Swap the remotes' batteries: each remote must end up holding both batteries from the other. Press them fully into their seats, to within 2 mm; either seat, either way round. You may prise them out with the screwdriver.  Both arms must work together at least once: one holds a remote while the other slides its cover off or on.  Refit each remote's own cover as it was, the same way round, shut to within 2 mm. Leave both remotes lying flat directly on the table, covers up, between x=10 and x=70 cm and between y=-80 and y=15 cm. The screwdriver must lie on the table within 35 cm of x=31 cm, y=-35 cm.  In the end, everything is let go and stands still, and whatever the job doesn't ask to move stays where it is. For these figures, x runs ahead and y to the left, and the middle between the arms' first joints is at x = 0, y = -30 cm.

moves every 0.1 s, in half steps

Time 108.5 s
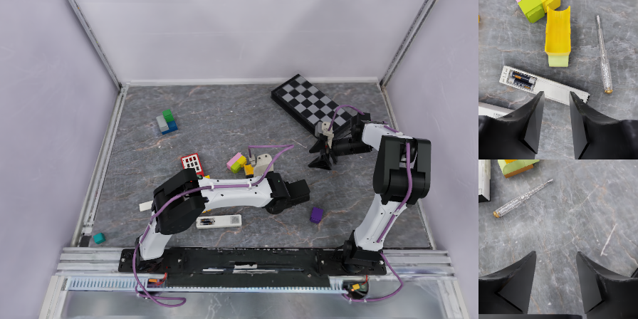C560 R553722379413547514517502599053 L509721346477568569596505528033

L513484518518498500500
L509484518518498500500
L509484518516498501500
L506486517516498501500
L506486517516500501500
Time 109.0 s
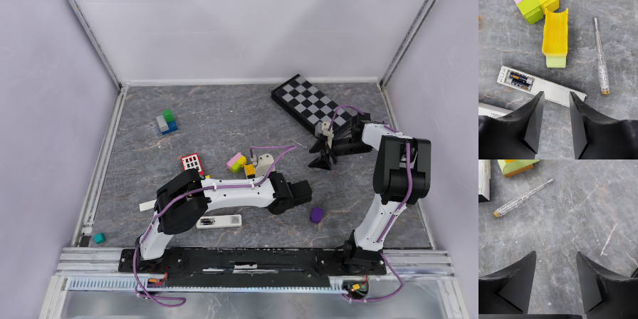C560 R553722379413547514517502599053 L510720346476567570596504529033

L504488513513500500500
L504490512511500499500
L504492509508500498500
L503496505
L504498503
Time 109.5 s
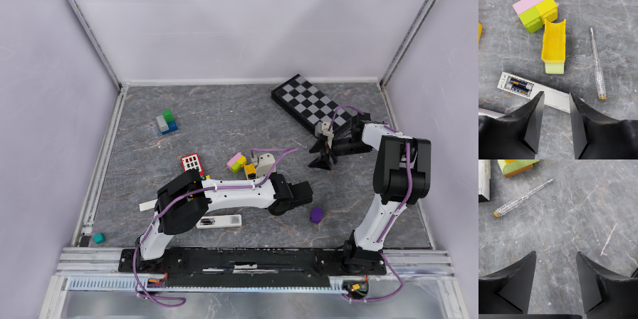C560 R553722379413547514517502599053 L510719348475562574596503529033

L504500500
hold
hold
L528504506504494503500
L556508514509488504500
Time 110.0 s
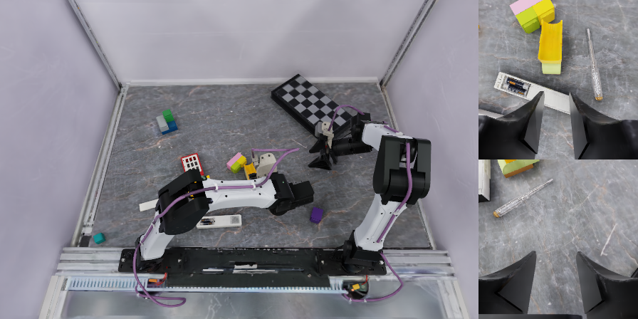C560 R553722379413547514517502599053 L511719349476562574595502530033

L578510522514482506500
L545512513511484508500
L510512520509484513500
L486504529508486516500
L494500541509486513500
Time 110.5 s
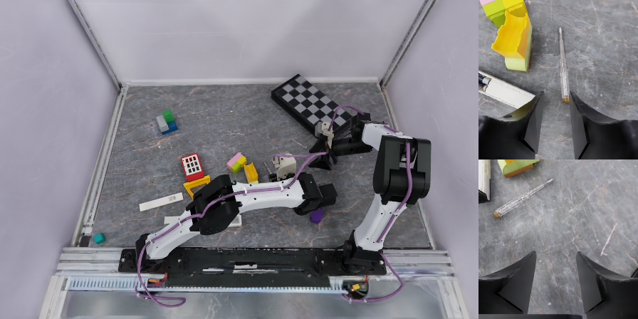C560 R553722379413547514517502599053 L526722352470557577593499537033

L490504534506490513500
L478510533504490513500
L475508530502492513500
L481504529503492510500
L486504529502494508500
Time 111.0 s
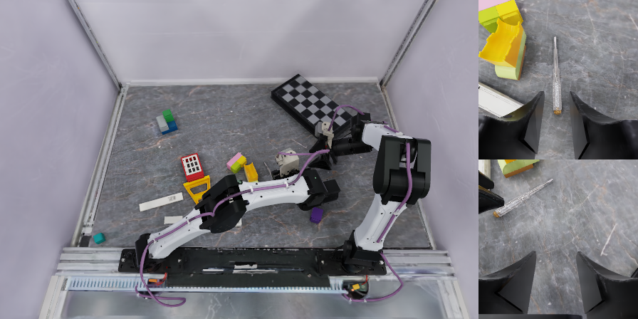C560 R553722379413547514517502599053 L528724358465553578591499541033

L484506526503494510500
L483506524503494510500
L483506524503494510500
L482506522500494509500
L480504519500496509500
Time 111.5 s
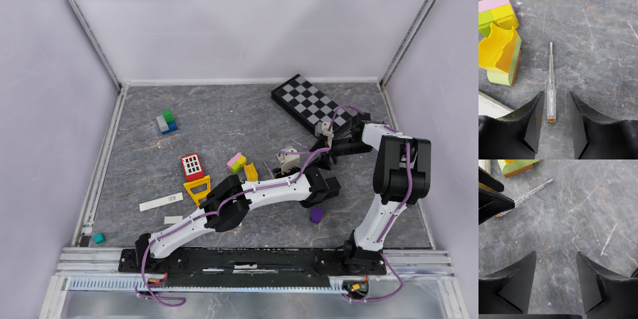C560 R553722379413547514517502599053 L528725361463551578590499543033

L480500514500496509500
L480498510499496507500
L483500506497498508500
L483502506497498508500
L483502506497498508500
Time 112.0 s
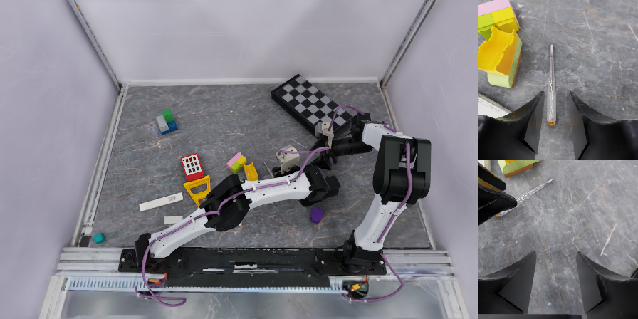C560 R553722379413547514517502599053 L528725362462550578590500544033

L483502506499498507500
L487502506498498505500
L492500502
hold
hold
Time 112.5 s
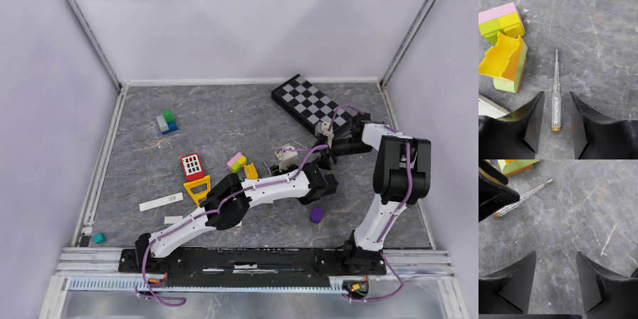C560 R553722379413547514517502599053 L526725363460550577589503545033

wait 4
L500516500
L500530500
L498540501
L497540499
L499538498
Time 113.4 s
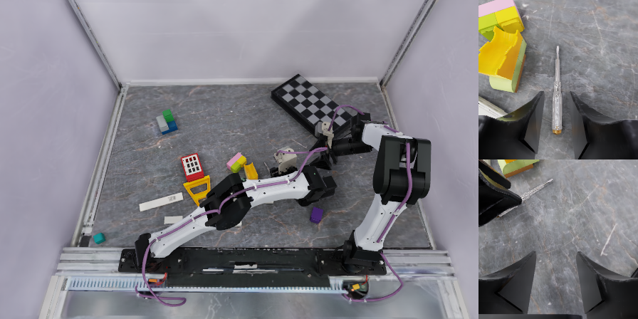C560 R553722379413547514517502599053 L525729363460550577589503545033

L502532499
L499534498
L497536499
L497536499
L497534499
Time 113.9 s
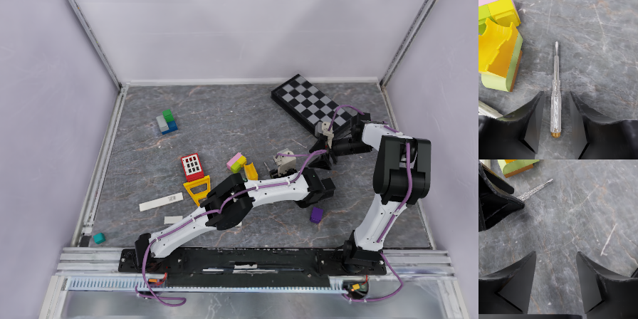C560 R553722379413547514517502599053 L526732363460550577589502545033

L497528499
L496522497
L497518499
L496516497
L496516497
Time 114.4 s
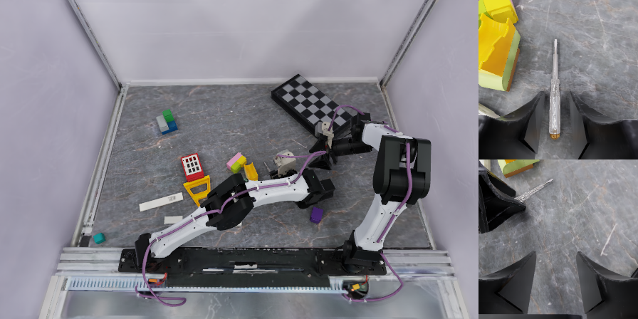C560 R553722379413547514517502599053 L526734363461550577589501545033

L495516498
L495514498
L497510499
L501506497
L500506496497498499468
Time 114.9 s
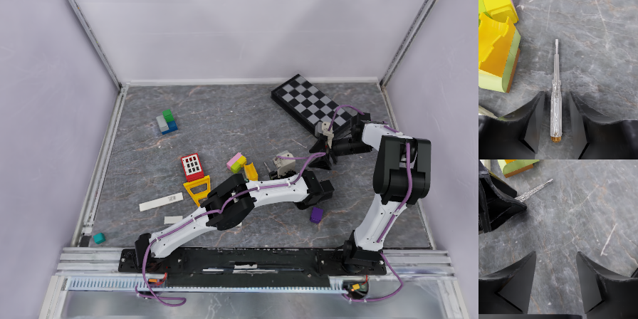C560 R553722379413547514517502599053 L525735363460549578589502545027

L501506497497498499468
L498506496497498499480
L500506496496498500488
L500506496496498500488
L500506496497498499488
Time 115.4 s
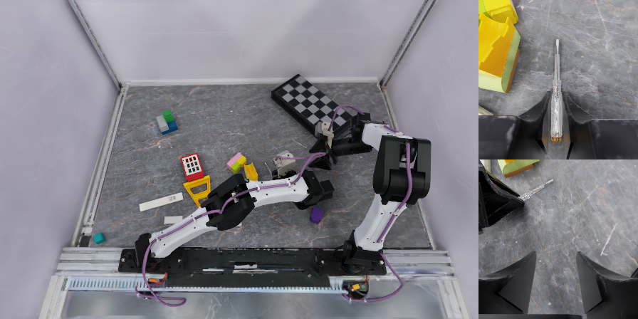C560 R553722379413547514517502599053 L525735363460549578589502545013

L500504496
L500506496
L499504498
L499504498
L501504497
L500504496
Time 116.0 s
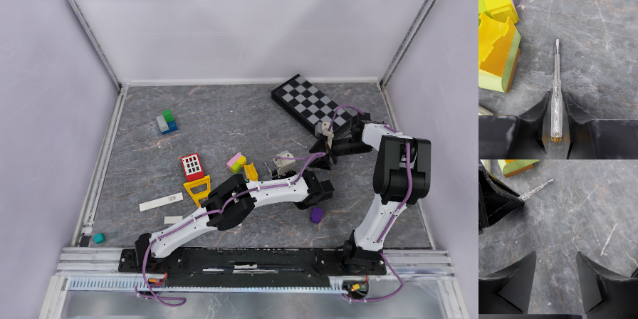C560 R553722379413547514517502599053 L525735363460549578589501545013

L500504496
L501504497
L499504498
L499504498
hold
L501504497
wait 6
L501472497496504500490
L504444494493508499490
L504440494493508499490
L512430492487518493490
L518418496485526487490
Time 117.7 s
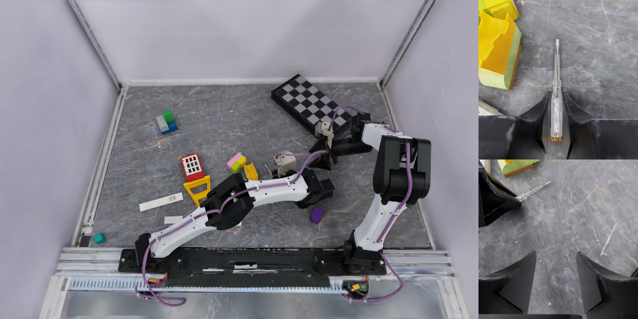C560 R553722379413547514517502599053 L525734361462554575591507542013

L529416499479534481490
L546412506479540472490
L555416517488546468490
L553418521495552467490
L553422521503556465490
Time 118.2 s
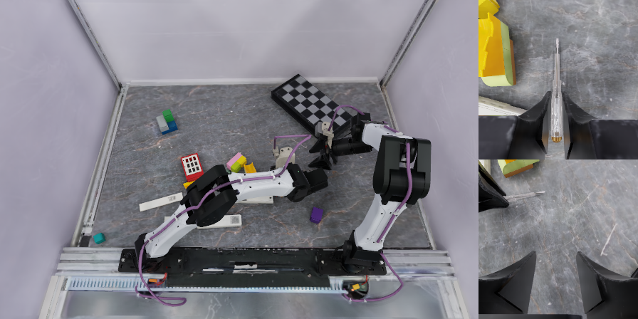C560 R553722379413547514517502599053 L526731357482571568598507519013

L559422520506558463490
L559420520515558463490
L556416523522558462490
L547414523528558462490
L546408524532556462490
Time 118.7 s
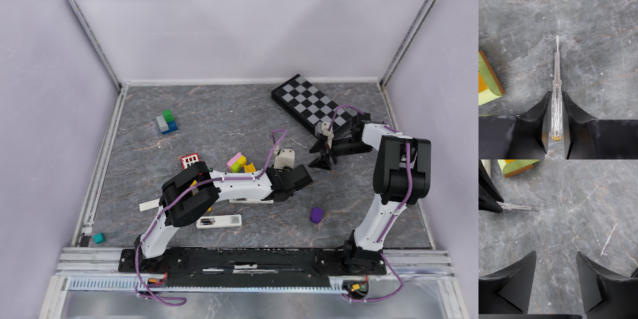C560 R553722379413547514517502599053 L528732355514575564599495484013

L541404524539554461490
L539400525546550462490
L532396524549548460490
L529390526554546460490
L523384529557542458490
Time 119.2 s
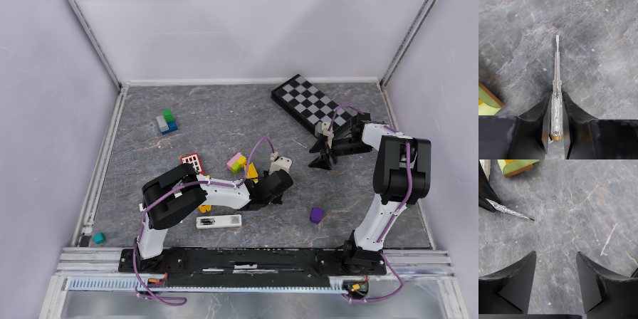C560 R553722379413547514517502599053 L526734353542567561587489451013

L519380529562540458490
L513378527566536458490
L510376524571534458490
L506376521573532457490
L501376520573530457490
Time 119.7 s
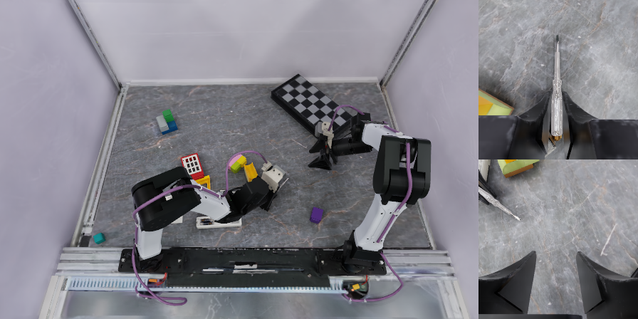C560 R553722379413547514517502599053 L523733351565548558568495427013

L505382524557518463490
L511388530544506467490
L517408534532498471508
L518432531526494471500
L510452529521492476500
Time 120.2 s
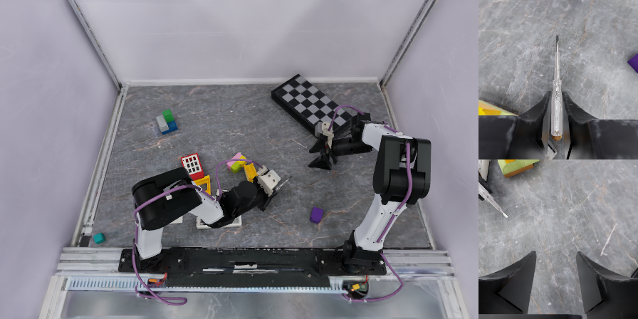C560 R553722379413547514517502599053 L523730352575535557560501420014

L504468527519490479500
L502466526517490480500
L503462528517490480500
L502468526515488481500
L499472525514488484500
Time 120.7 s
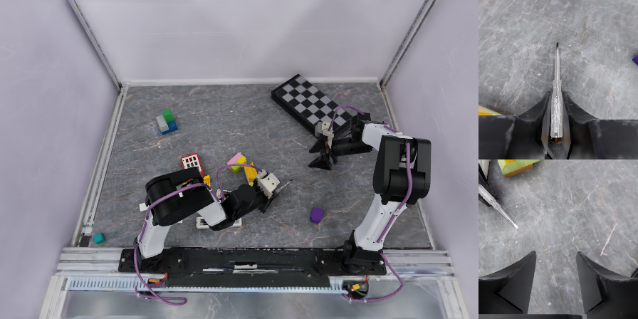C560 R553722379413547514517502599053 L524733352576531557560501420014

L498468523513488485500
L493468521510488488500
L492470520509488491500
L490470521509488491500
L490470521509488491500
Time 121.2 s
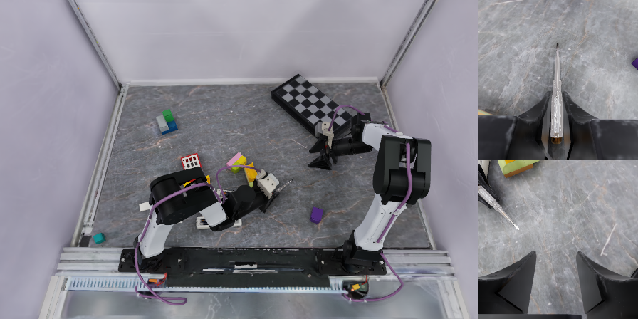C560 R553722379413547514517502599053 L525733352577528558560501420014

L492470520507488492500
L492470520508488494490
L494472519508490494490
L495472516506492495490
L499472512505494493490
